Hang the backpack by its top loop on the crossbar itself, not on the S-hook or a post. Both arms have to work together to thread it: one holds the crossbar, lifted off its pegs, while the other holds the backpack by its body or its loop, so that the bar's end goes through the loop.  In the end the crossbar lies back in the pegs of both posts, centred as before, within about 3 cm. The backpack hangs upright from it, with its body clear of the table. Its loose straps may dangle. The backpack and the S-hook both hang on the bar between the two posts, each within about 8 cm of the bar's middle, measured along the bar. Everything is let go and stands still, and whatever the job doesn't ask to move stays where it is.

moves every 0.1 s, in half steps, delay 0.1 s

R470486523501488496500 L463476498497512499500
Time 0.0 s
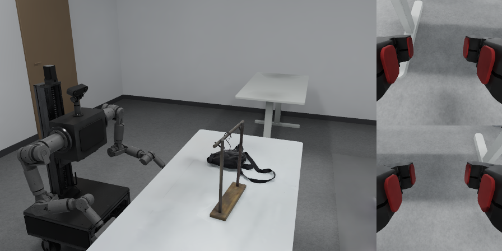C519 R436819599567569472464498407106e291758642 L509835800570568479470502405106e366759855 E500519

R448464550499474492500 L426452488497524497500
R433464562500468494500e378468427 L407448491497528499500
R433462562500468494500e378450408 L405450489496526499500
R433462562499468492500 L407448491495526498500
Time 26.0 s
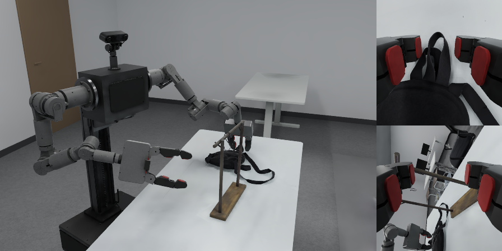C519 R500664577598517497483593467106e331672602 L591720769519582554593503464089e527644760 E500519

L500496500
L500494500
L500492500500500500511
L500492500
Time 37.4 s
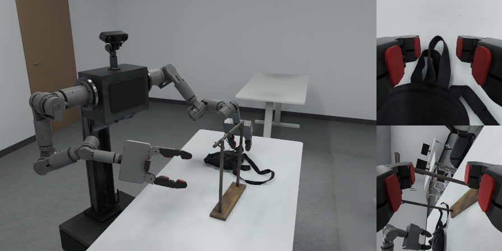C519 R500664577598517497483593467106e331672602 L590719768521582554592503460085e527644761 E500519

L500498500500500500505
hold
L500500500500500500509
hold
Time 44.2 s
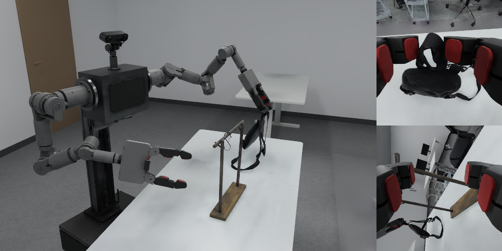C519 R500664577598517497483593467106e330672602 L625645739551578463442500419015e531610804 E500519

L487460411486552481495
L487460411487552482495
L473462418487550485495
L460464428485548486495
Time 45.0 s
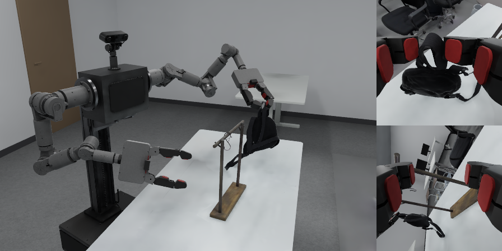C519 R500664577598517497483593467106e330672603 L605633715526559424405504471015e529616803 E500519

L383488482489542498495
L382490485489542498495
L384488484489542498495
L383486482489542498495
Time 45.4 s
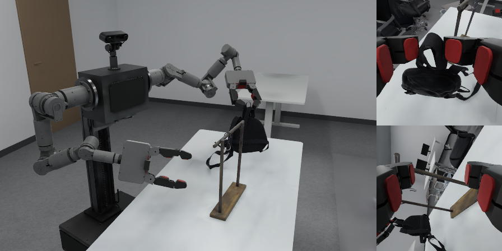C519 R500664577598517497483593467106e330672603 L581632712502553415400504500015e529619802 E500519

L430490489493524498495
L480496497497508500495
hold
hold
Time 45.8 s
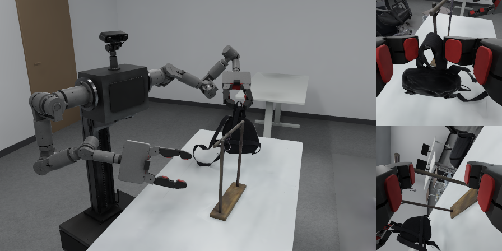C519 R500664577598517497483593467106e330672602 L572632711492551414401504512015e529620801 E500519

hold
hold
hold
hold
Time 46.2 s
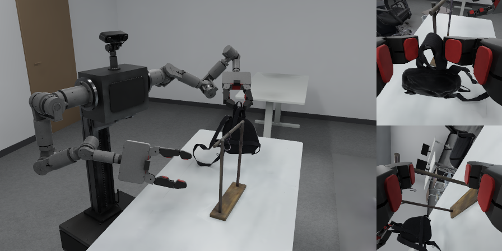C519 R500664577598517497483593467106e330672602 L572632711492551414401504512015e529620801 E500519

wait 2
B498495499
B495491498
B493487497
B491484497
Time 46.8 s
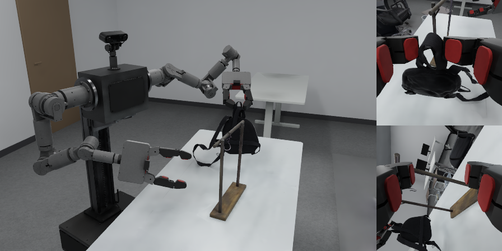C519 R499664576598517497483593467106e329672602 L571632710492551414401504512015e528620800 E500519

B490483497
B489483497
B489483497
B489483497
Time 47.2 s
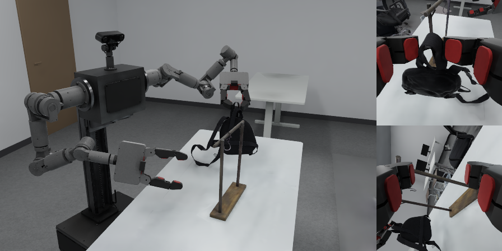C519 R494664574598517497482593467106e325672600 L566632708492551414401504512015e524620798 E500519

B489483497
B490483496
B490483496
B490483496
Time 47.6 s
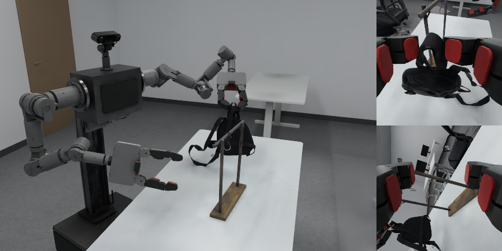C519 R488664572598517496482593467106e319672599 L561632705491551414401504513015e520620795 E500519

B489483496
B489483497
B489483497
B489483497
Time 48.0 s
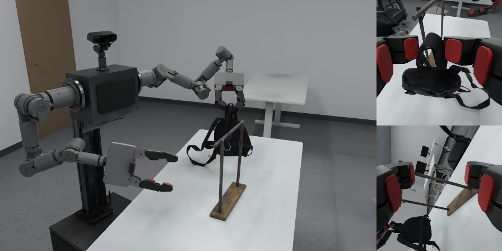C519 R483664570598517495482593468106e315672598 L557632702491551414401504513015e516620793 E500519

B490482496
B490482496
B490482496
B490483497
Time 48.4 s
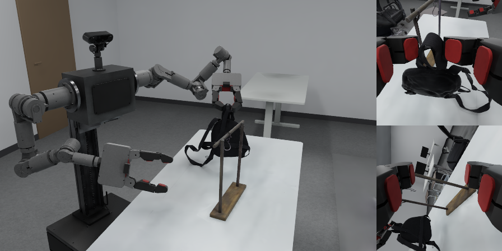C519 R477664567598517495482593468106e309672596 L552632699490551414401504514015e512620790 E500519

B492487498
B495491498
B497495499
hold
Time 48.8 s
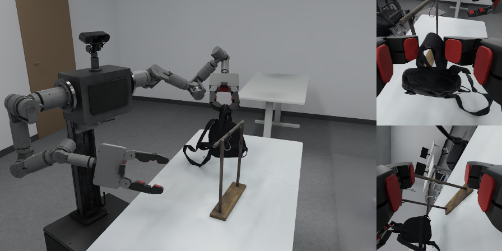C519 R475664566598517494482593468106e307672596 L550632698490551414401504514015e510620789 E500519

hold
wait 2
R526480528505500496500
R554460554512498493500
R565450568517496492500
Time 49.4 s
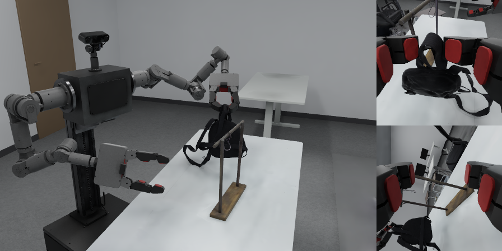C519 R479661570599516495483594472106e312672600 L550632697490551414401504514015e510620789 E500519

R566450565517496492500
R566452565517496492500
R564450566515496491500e555494518
R564450566515498491500e553492512
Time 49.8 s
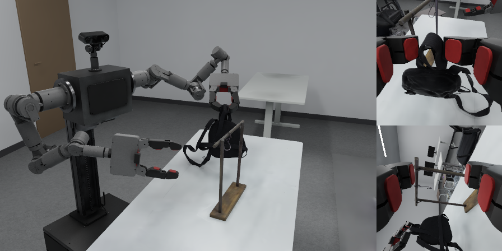C519 R493651584599510500490598483106e325672607 L550632697490551414401504514015e510620788 E500519

R565452564514498492500
R565450564515496493500
R565450564517496492500
R565456558514498492500e552486502
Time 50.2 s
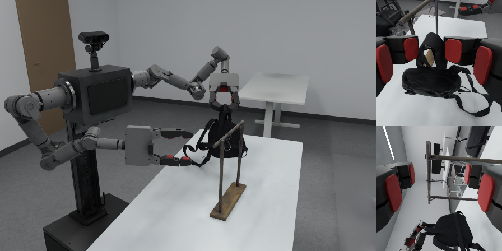C519 R507642597600505503495600494106e337670611 L550632697490551414401504514015e510620788 E500519

R565460548512498493500e549490472
R565468531506498495500
R563478519505498496500
R565488508
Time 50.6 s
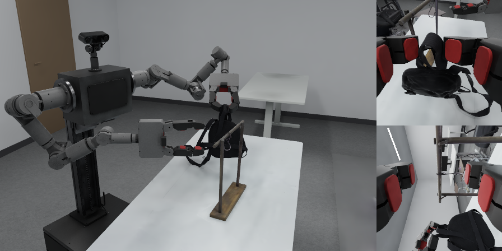C519 R520636605600501504499600502106e348667607 L550632697490551414401504514015e510620788 E500519

R566492497
R538494496
R509492498
hold
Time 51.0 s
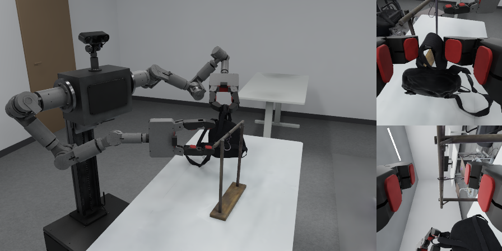C519 R529635605600501505499600501106e355664602 L550632697490551414401504514015e510620788 E500519

hold
hold
hold
R528504501
R554510501
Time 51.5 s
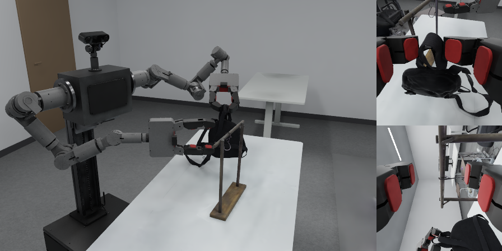C519 R530635605600500505500600502106e357663601 L550632697490551414401504514015e510620788 E500519

R553506499
R544498501
R537496502
R532496503
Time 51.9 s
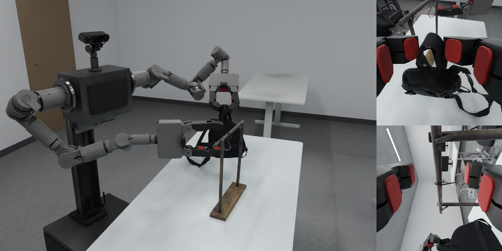C519 R540637605600501504499600502106e363660596 L550632697490551414401504515015e510620788 E500519

R518494501499500498460
R507494499499500498460
R502498499499500498460e504494476
R500498500500500500460e503494472
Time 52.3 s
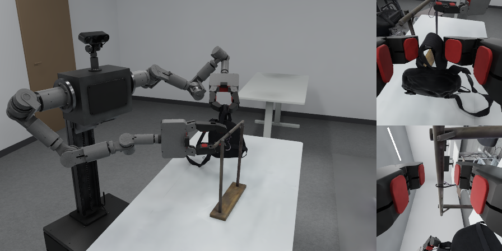C519 R543636606600500505500600503024e366658593 L550632697490551414401504515015e510620788 E500519

R502496499497500500492
hold
R503496500
R506492501e510486467
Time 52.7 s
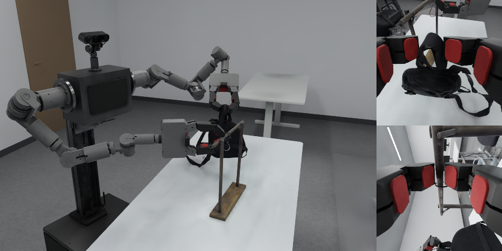C519 R543636606600500505500600502003e367657590 L550632697490551414401504515015e510620788 E500519

R506488501e514482459
R507484499
R504486499
R502486499
